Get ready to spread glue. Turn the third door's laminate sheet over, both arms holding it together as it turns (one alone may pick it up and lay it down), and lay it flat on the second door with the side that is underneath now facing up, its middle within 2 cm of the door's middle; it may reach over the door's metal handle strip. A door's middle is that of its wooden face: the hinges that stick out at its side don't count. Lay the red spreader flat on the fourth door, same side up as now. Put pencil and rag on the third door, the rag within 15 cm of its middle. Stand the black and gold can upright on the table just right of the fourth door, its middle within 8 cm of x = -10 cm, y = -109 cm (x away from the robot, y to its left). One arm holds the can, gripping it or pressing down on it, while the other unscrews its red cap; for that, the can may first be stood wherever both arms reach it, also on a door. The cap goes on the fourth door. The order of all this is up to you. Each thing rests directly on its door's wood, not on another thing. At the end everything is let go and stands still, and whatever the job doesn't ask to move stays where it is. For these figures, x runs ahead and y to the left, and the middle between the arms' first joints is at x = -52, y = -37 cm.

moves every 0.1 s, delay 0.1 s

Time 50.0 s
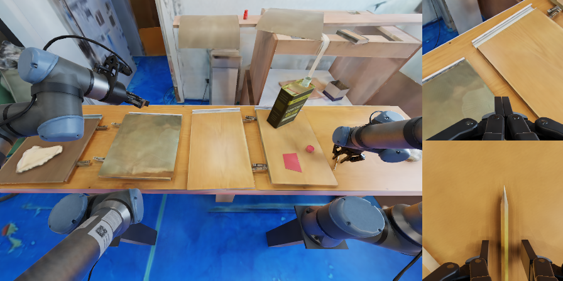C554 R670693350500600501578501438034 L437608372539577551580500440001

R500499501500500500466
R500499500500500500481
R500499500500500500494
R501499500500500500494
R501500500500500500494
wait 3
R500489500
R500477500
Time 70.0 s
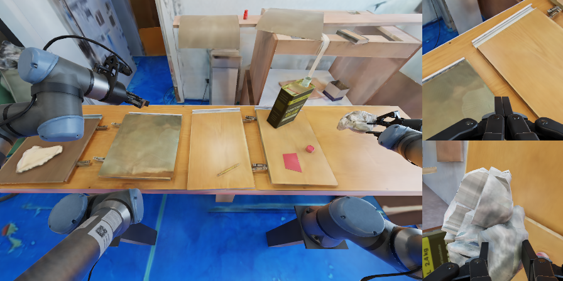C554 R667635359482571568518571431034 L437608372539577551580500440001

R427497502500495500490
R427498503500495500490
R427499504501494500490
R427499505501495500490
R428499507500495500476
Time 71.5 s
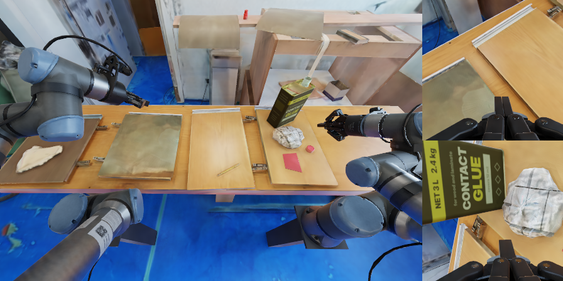C554 R618634363474570566526571434000 L437608372539577551580500440001

hold
hold
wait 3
L512503501498498498514
L524506503496497497506
L547513506492495495520
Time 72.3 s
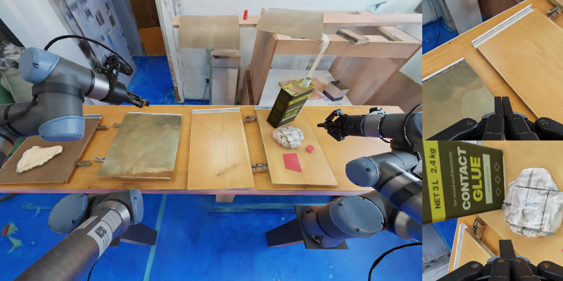C554 R618634363474571566526571434000 L441609372539577550581497441014

L560516508489494494508
L574520510487492492528
L576520510486492491516
L579522511486492491527
L579522511486492491515
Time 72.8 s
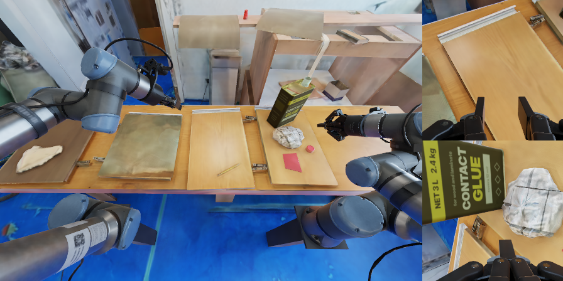C554 R618634363474571566526571434000 L468616375543581541585479452035

L579524511487492492524
L578525510487492492513
L578526510488493493521
L578526511488493492510
L578527511488493493517
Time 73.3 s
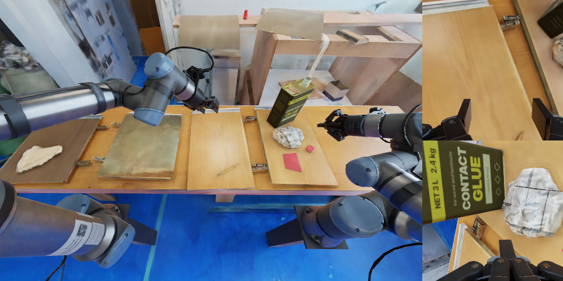C554 R618634363474571566526571434000 L507628379549582528586459470069

L578528510488493492508
L578529510488493493512
L577530510489493493505
L577530510489494494508
L577531509490494494500
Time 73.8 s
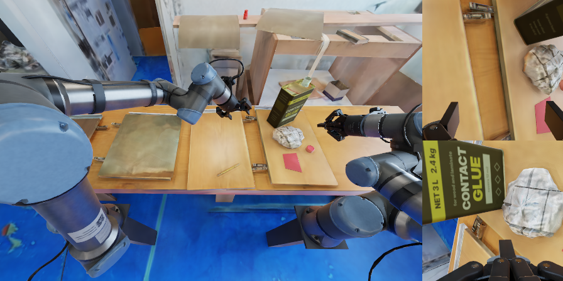C554 R618634363474571566526571434000 L542641383555581519583446488082

L577532510490494494505
L576534510490494494500
L572533510491495494500
L569532509491495494500
L559528507493496495500
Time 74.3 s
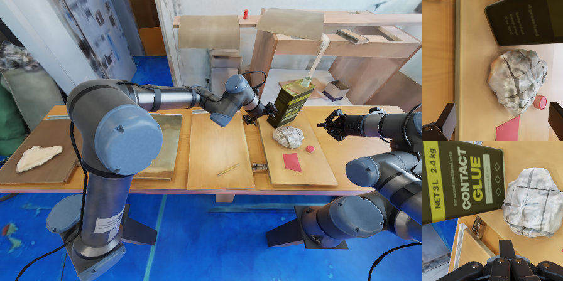C554 R618634363474571566526571434000 L572653387560579513579439502087

L551524506494497496500
L535518503496498498500
L526513503496498499500
L512507500
L506504500
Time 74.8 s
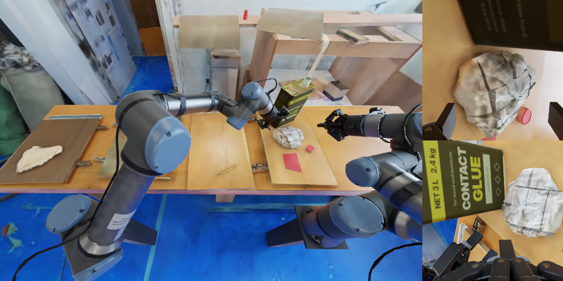C554 R618634363474571566526571434000 L590662389563577510576436511087

L500502499
L500501499
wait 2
R501492506497505501514
R501484512493511502507
R502469524487521505522
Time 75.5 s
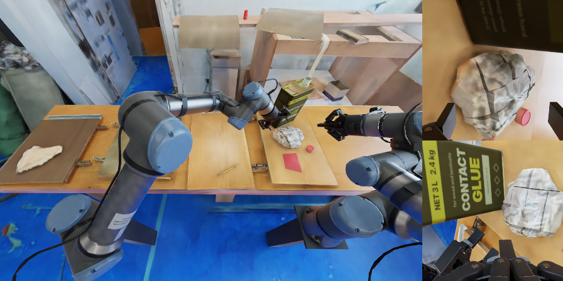C554 R618632364477573565521569431011 L591662389563577509576436511087

R503461531483527506511
R504456542480534508530 L504501497501495499500
R504457547478537508519 L507501494501489499500
R504464555476539509527 L512501488502478499500
R503469559476539508516 L515501484501471499500
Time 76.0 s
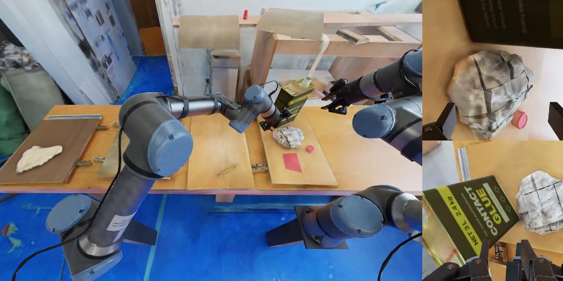C554 R620614382495589546473544414038 L593662387562576518573435520087

R504480565476539508518 L520500479502463498500
R503486569477538508508 L521501477502459497500
R503496569479535508509 L523500476503457497500
R502502566481531507500 L522500476503457497500
R501507555485525506500 L521500478502462498500
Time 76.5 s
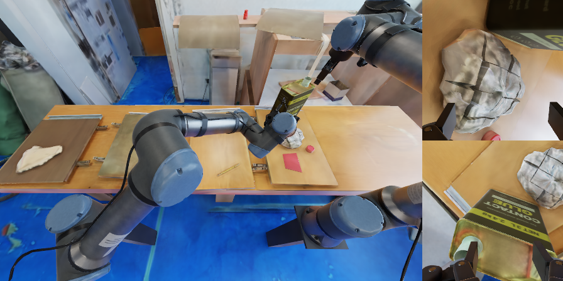C554 R622609412500599514425509435058 L602663376542573554546432556087

R501508548487521505500 L518500480502465498500
R500507533491514503500 L515501484501472498500
R500505525493510502500 L512501486502475498500
R500502511497505501500 L509501490501483499500
R500501505 L506500492501487499500
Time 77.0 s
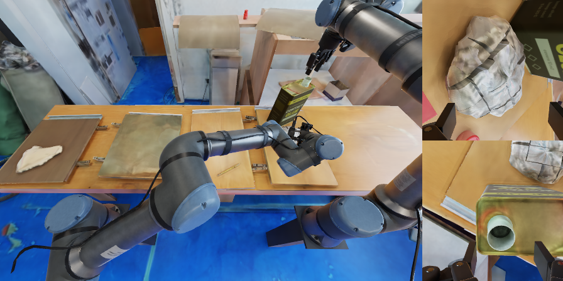C554 R623612427497600500412497452058 L608663369518571568518429568087

L503500497500494500500
L501500499500497500500
hold
hold
hold
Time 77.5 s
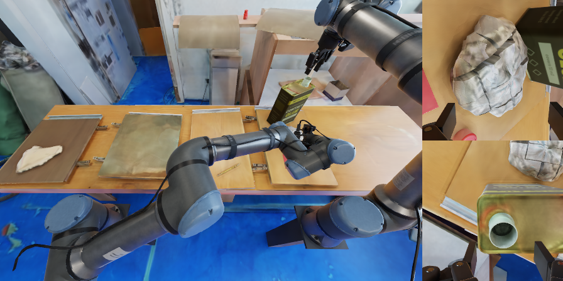C554 R623612427496600500412497453058 L609663367513571570512429570087

L502508502
L503517503
L504528506
L504532508
L503529510
L503524511
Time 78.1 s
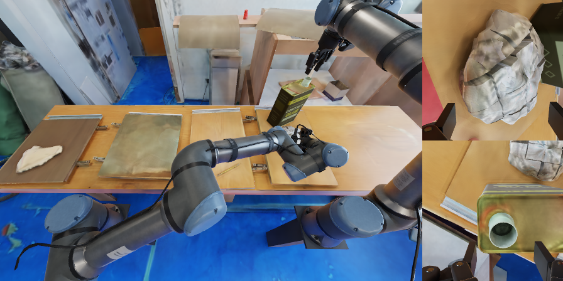C554 R623612427496600500412497453058 L610673369512571570512429570087

L502516510
L502514509
L501507505
L500503503
hold
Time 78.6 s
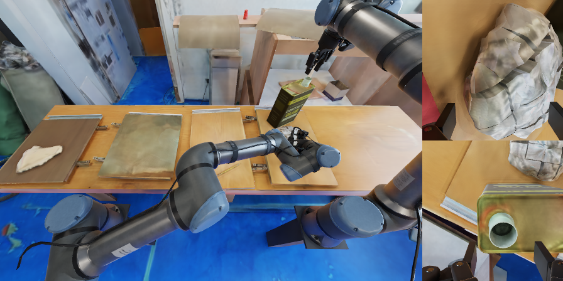C554 R623612427496600500412497453058 L611679373512571570512429570087

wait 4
L500500500
L500500500
L500501500
L500502500
L500502500
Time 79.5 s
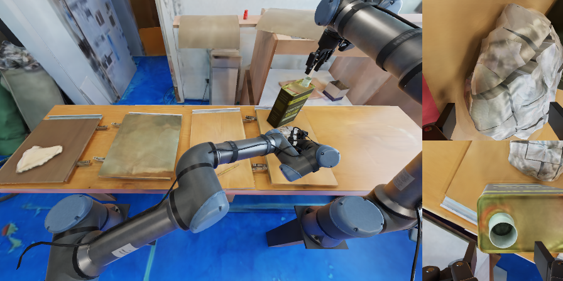C554 R623612427496600500412497453058 L611680373513571570512429570087

L500503500
L500504500
L500505500
L500506500
L500507500
L500500500
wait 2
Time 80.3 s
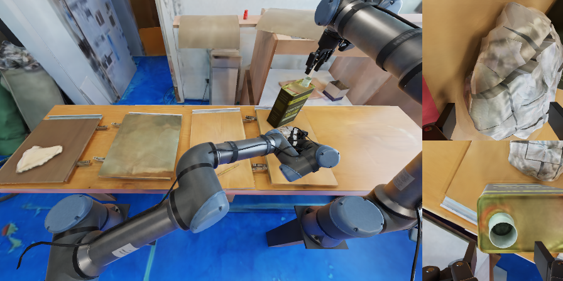C554 R623612427496600500412497453058 L611680373513571570512429570087

L501499500
hold
hold
L500503500
L500503503500500500495
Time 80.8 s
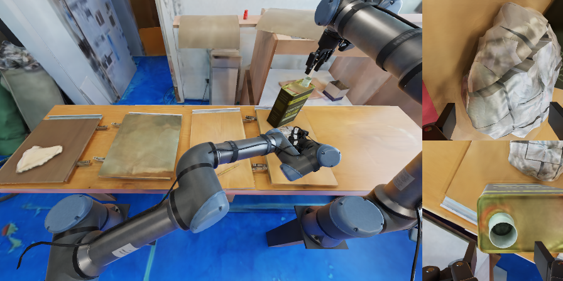C554 R623612427496600500412497453058 L611679373513571570512429570087

L500502506500500500495
L500500506500500499485
L500500504500500499489
L500502499500500500476
L500500497500500500485
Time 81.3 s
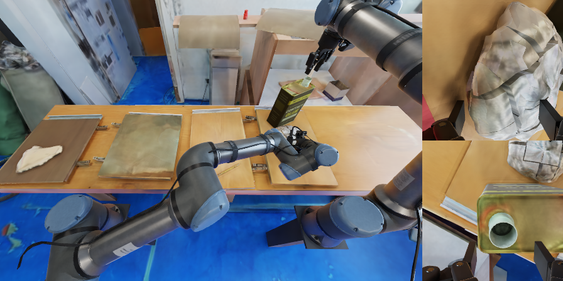C554 R623612427496600500412497453058 L611680375513571570512429570071

L499501495500500500460
L499501494500500500460
L500496497500500500460
L501494499500500500460
L501494500501500500461
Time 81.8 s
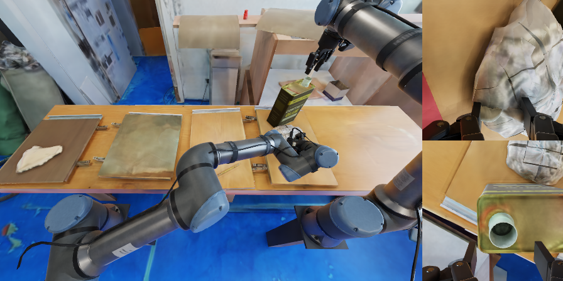C554 R623612427496600500412497453058 L611681373513571569512429570039

L501495500501500499461
L500496500501500499461
L500498500
L501496500
L501497500
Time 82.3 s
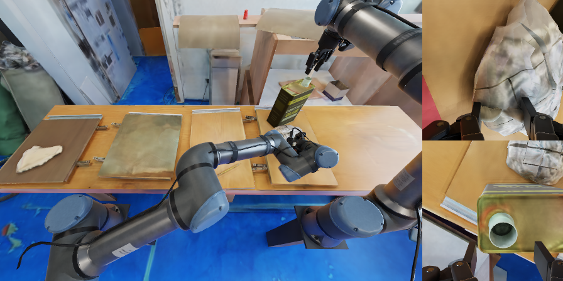C554 R623612427496600500412497453058 L611680373513570570512429569039

L500498500
hold
hold
hold
hold
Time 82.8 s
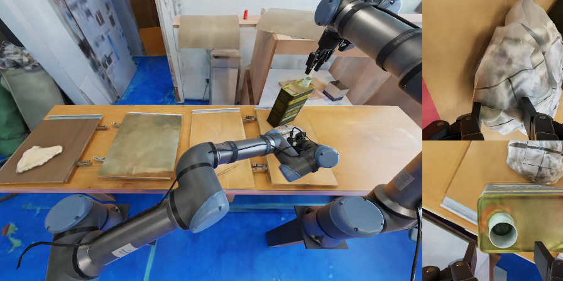C554 R623612427496600500412497453058 L611680373513570570512429569039

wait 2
L499492498
L498485496
L496472491
L495466489
L489454485
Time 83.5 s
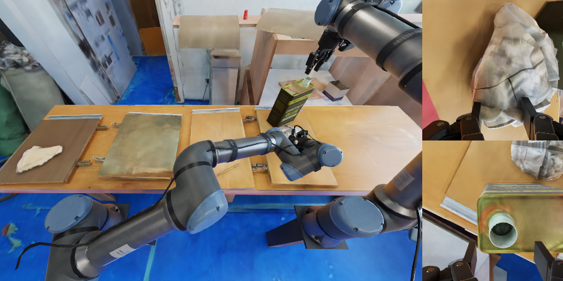C554 R623612427496600500412497453058 L610673371513570570512429569039

L484448484
L467449485
L455454488
L436471495
L429482501
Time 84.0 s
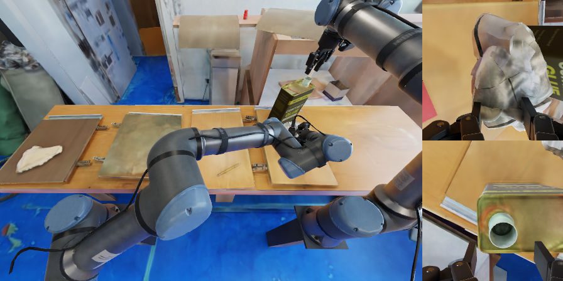C554 R623612427496600500412497453058 L595651365513570570512429569039

L421496506
L421499508
L420503512
L422503515
L422504519
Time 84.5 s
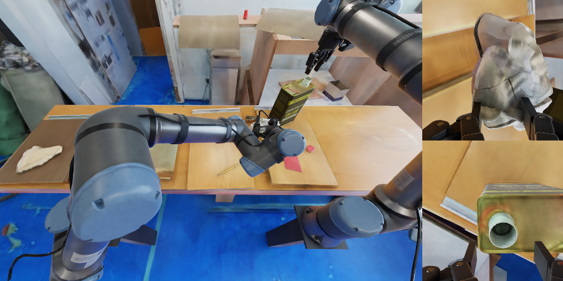C554 R623612427496600500412497453058 L563650369513570570512429569039

L423505520
L424507523
L425508524
L431516521
L437524516
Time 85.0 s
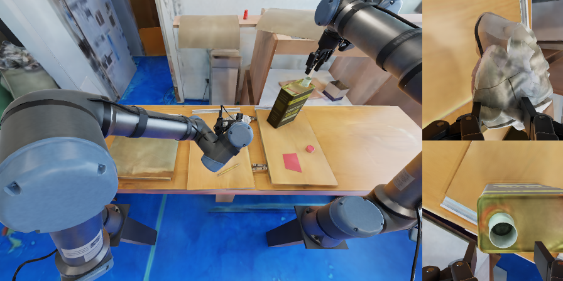C554 R623612427496600500412497453058 L529653380513570570512429569039

L453536506
L463543500
L479546493
L485545492
L493535492
